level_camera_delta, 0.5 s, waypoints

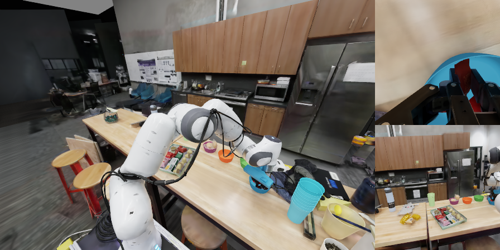R 383 683 515, 0 100 0, -54 0 84, 20. Camera 701, -2 44 90, 100 5 0

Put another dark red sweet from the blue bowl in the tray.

R495406497499500500480
